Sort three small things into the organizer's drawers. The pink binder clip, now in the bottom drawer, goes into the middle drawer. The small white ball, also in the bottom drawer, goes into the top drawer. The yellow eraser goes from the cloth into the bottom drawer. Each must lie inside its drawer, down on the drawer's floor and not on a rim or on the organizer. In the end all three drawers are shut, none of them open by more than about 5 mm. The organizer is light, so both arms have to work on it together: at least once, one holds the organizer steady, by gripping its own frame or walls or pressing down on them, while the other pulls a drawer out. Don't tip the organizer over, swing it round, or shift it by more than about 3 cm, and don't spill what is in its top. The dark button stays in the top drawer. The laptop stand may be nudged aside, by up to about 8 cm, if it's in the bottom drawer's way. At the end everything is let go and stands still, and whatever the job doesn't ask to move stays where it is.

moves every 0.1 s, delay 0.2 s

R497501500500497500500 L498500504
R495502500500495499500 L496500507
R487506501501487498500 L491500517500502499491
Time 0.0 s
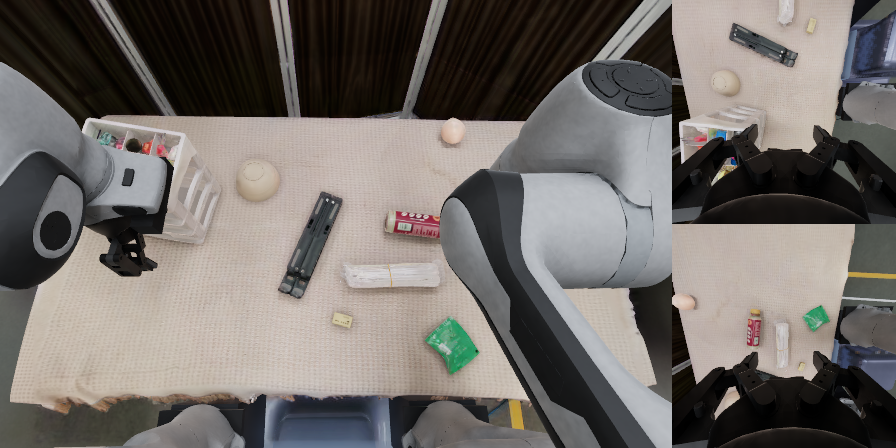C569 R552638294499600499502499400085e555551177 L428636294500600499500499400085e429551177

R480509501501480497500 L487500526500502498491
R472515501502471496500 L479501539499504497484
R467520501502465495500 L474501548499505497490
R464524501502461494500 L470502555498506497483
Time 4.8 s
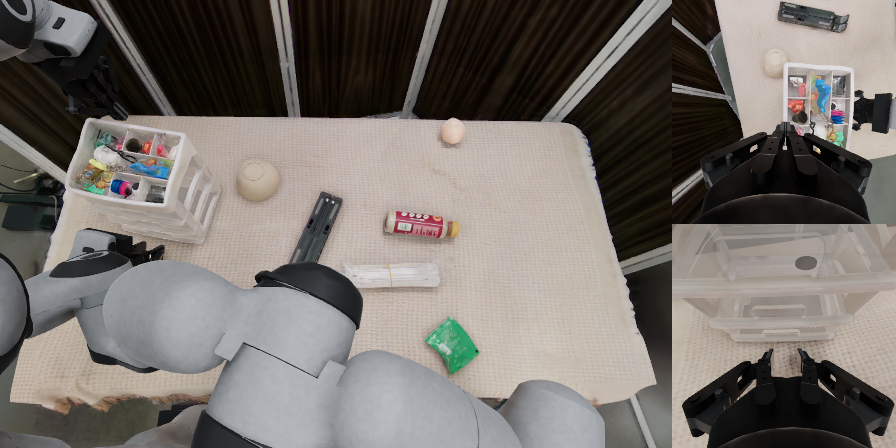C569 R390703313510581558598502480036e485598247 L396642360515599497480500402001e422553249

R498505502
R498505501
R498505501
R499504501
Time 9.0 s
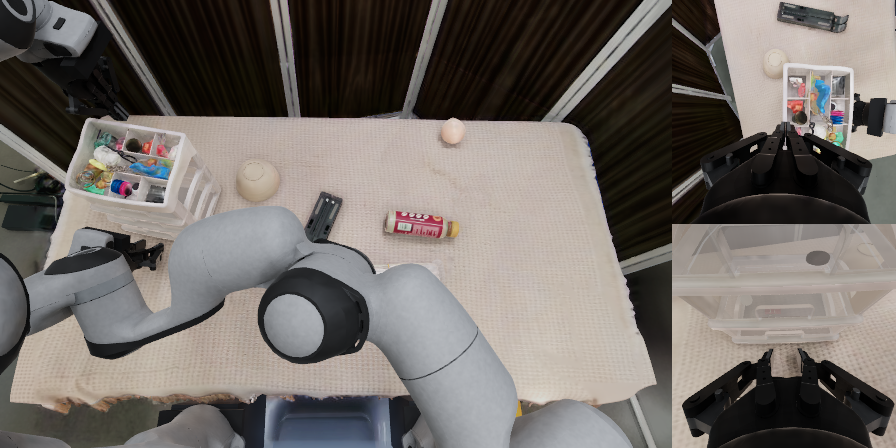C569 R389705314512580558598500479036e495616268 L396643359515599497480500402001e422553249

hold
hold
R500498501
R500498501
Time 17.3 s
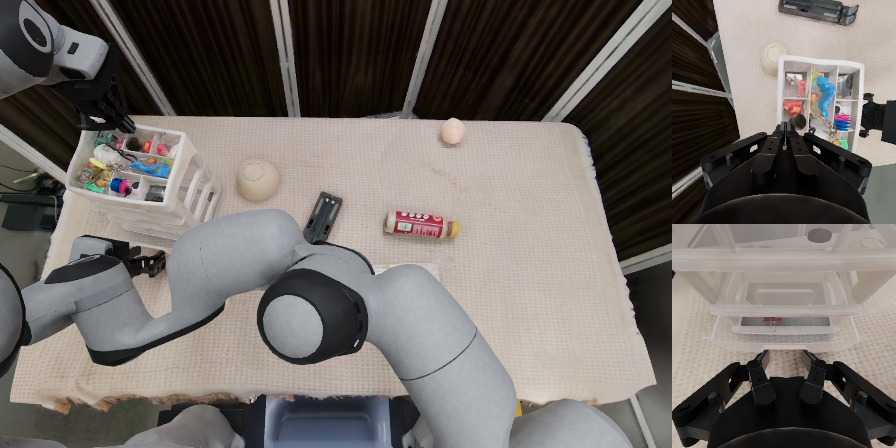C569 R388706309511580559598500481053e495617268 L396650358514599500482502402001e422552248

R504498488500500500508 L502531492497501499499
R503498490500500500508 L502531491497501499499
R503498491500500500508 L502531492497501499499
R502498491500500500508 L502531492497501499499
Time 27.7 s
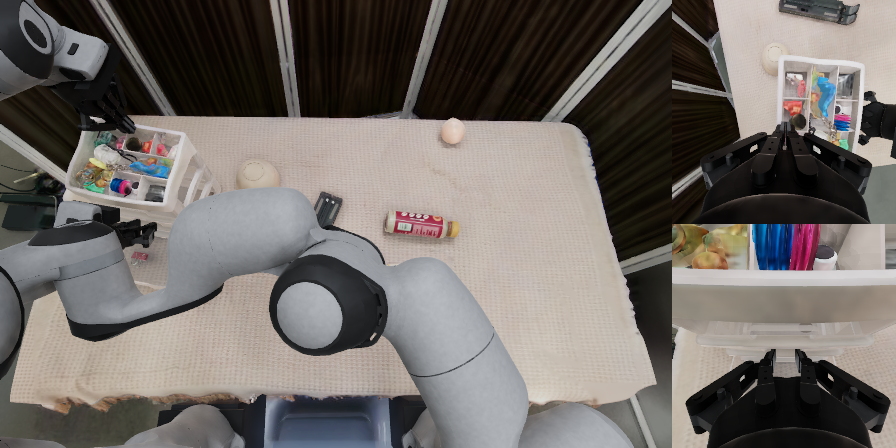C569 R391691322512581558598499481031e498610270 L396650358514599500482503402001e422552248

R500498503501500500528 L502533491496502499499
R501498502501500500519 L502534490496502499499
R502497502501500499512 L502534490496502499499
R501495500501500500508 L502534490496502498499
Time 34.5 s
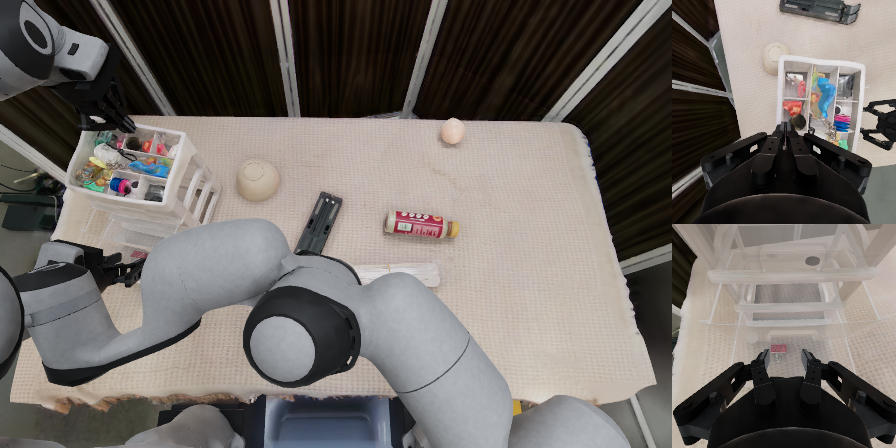C569 R384699304514582556597499477051e491615263 L396650358514599501482503402001e422552248

R487517510503497500500 L502534489496502499499
R487515510503497500500 L502534489496502499499
R488513509503497500500 L502534489496502499499
R488512509503497500500 L502534489496502499499
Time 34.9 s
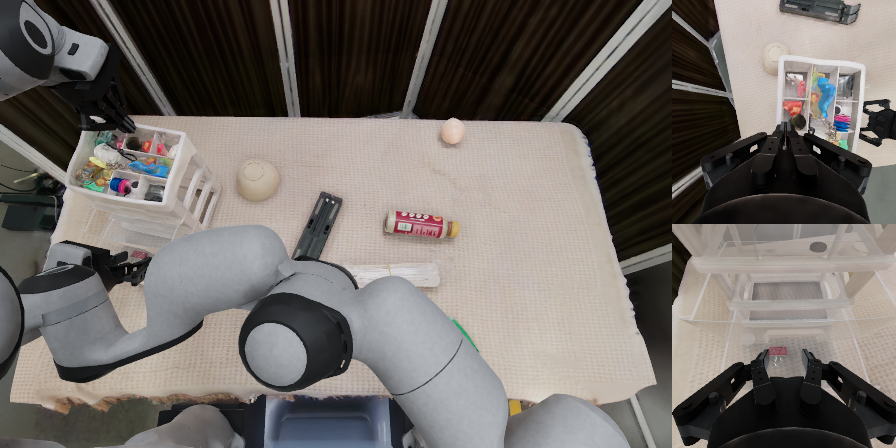C569 R384702306515580558597499477051e490617262 L396650358514599501482503402001e422552248

R488511508502497500500 L502534489496502499499
R488511506502497501500 L502534489496502499499
R488510506501497501500 L502534489496502499499
R488509505501497501500 L502534489496502499499
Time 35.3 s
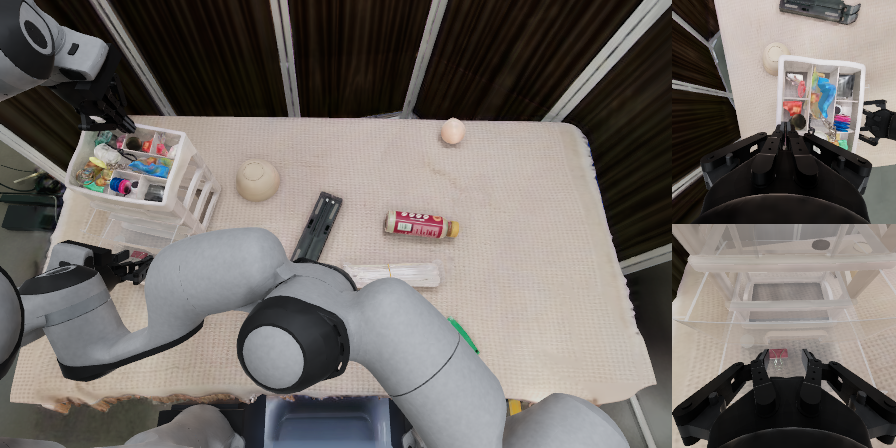C569 R384703307515579559597499477051e489619261 L396650358514599501482503402001e422552248

R488509505501497501500 L502534489496502499499
R488509505501497500500 L502534489496502499499
R490508505 L502534489496502499499
R493505506 L502534489496502499499
R496500506 L502534489496502499499
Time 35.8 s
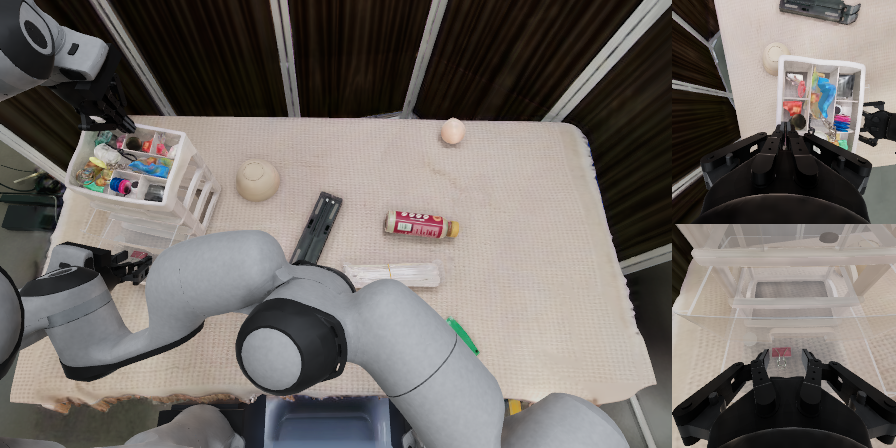C569 R382705307513579560598499479051e488620260 L396650358514599501482503402001e422552248

R498497506 L502534489496502499499
R500496505 L502534489496502499499
R501497502 L502534489496502499499
R501498499 L502534489496502499499
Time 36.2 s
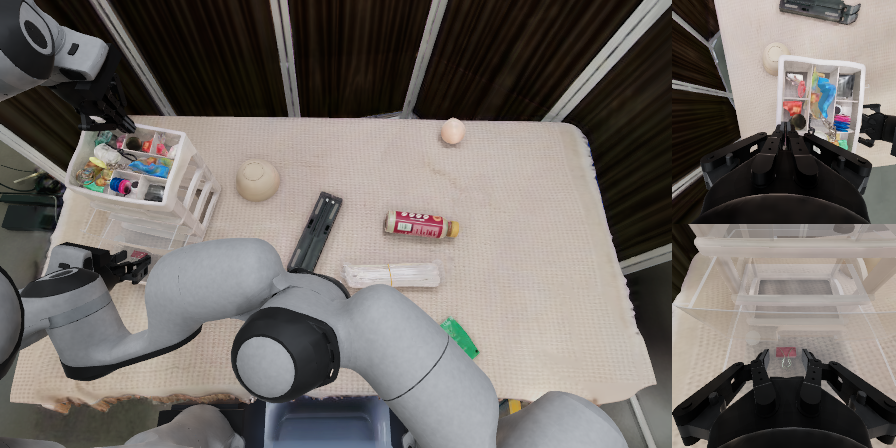C569 R381706309513579560598499480051e487622258 L396650358514599501482503402001e422552248

R501500497 L502534489496502499499
R501500497 L502534489496502499499
R501500497 L502534489496502499499
R501500498 L502534489496502499499
R501500498 L502534489496502499499
R501500498 L502534489496502499499
R502499498 L502534489496502499499
R502499499 L502534489496502499499
R502499500 L502534489496502499499
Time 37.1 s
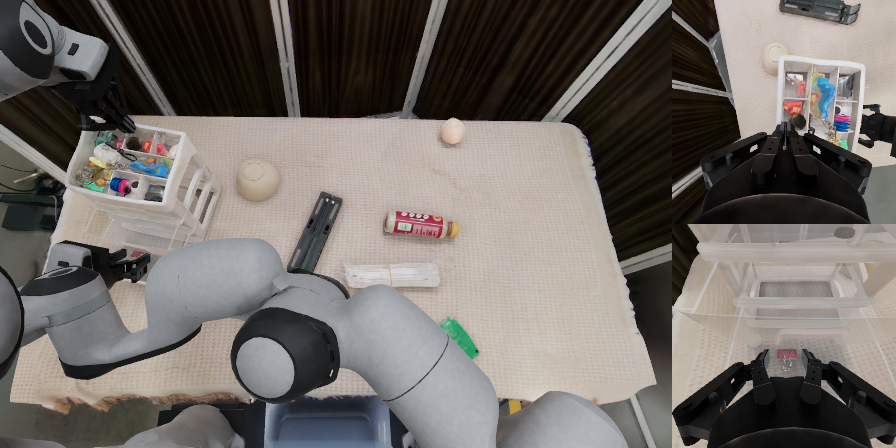C569 R380706309513579560598499480051e487622258 L396650358514599501482503402001e422552248

R502498500 L502534489496502499499
R502498501 L502534489496502499499
R501498501 L502534489496502499499
R501498500 L502535489496502499499
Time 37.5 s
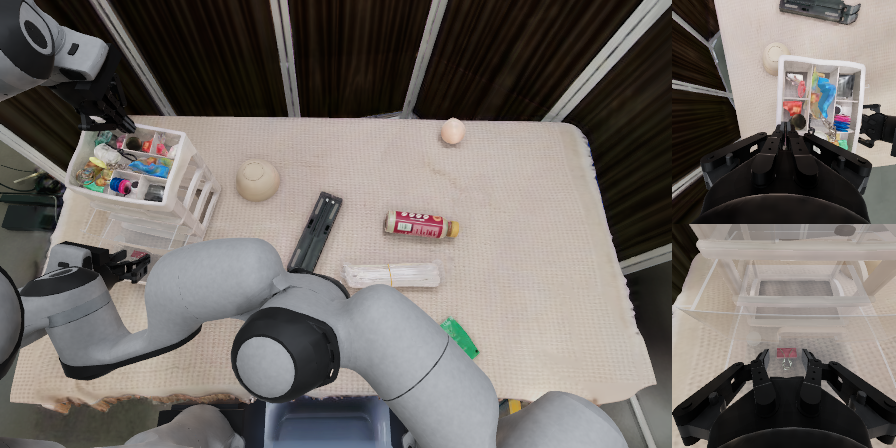C569 R381706308513579560598499480051e487622259 L396650358514599501482503402001e422552248

L502535489496502499499
L502534489496502499499
L502534489496502499499
L502534489496502499499
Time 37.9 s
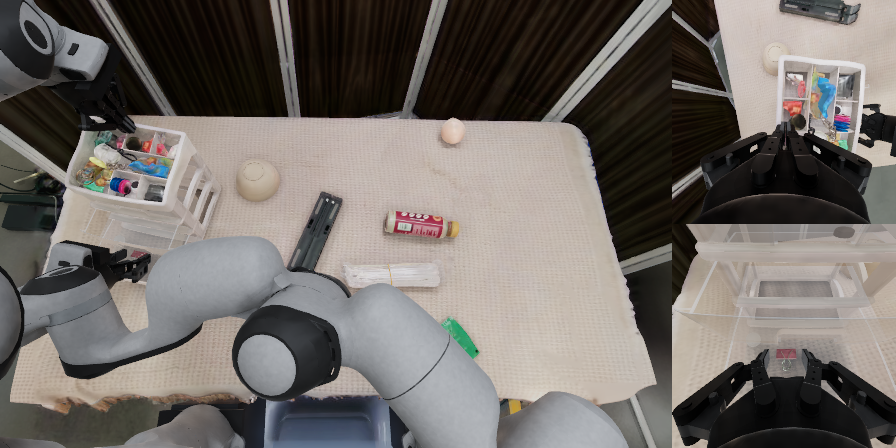C569 R381706309513579560598499480051e487622259 L396650358514599501482503402001e422552248

L502534489496502499499
L502534489496502499499
L502535489496502499499
R501501501 L502535489496502499499
L502535489496502499499
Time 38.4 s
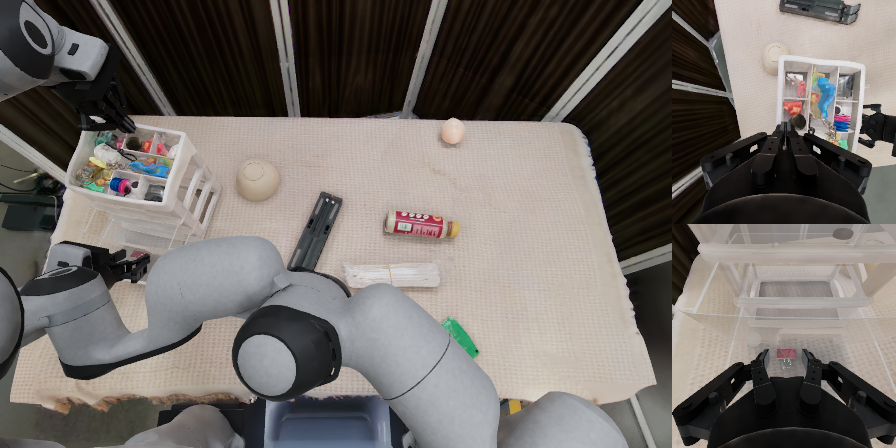C569 R381705308513579560598499480051e487622259 L396650358514599501482503402001e422552248

R501501502 L502534489496502499499
R501500502 L502534489496502499499
R501500502500500500460 L502534489496502499499
R501500502500500500460 L502534489496502499499
R500500501500500500460 L502534489496502499499
R500500501500500500462 L502534489496502499499
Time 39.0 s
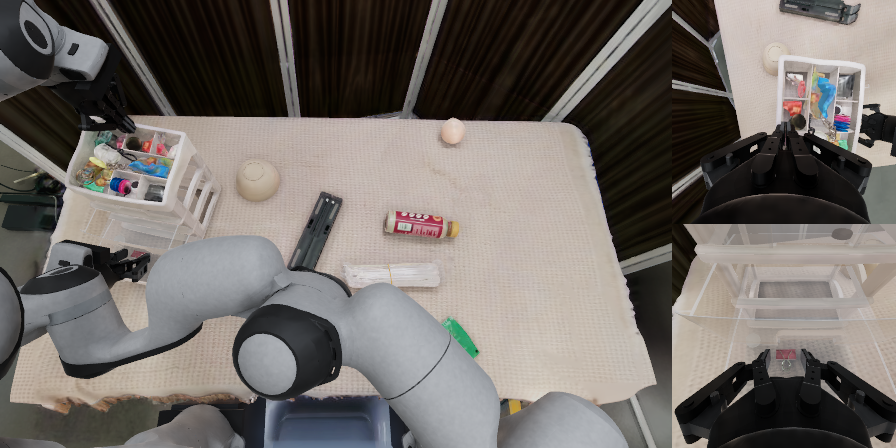C569 R381705309513579560598499479038e487622259 L396650358514599501482503402001e422552248

R500500500500500500470 L502534489496502499499
R500500500501499500470 L502534489496502499499
R500500500501499500470 L502535489496502499499
L502535489496502499499
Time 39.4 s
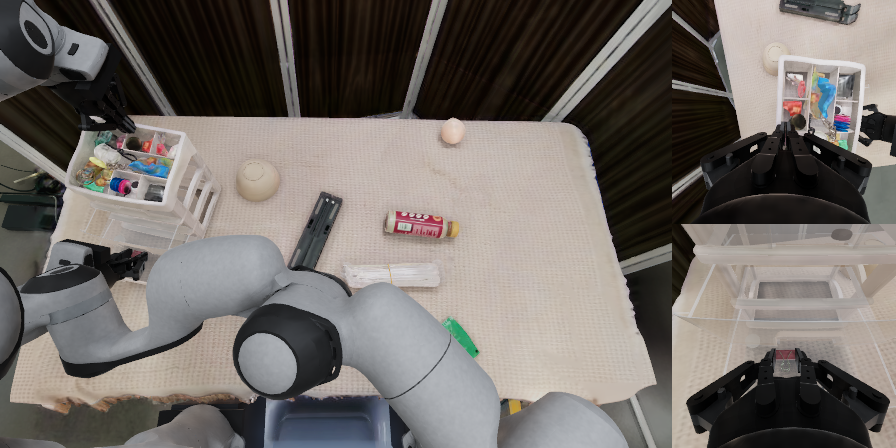C569 R381705309513579560598499479030e487622259 L396650358514599501482503402001e422552248

L502535489496502499499
R500499500 L502534489496502499499
R500497497499500501490 L502534489496502499499
R501495494 L502534489496502499499
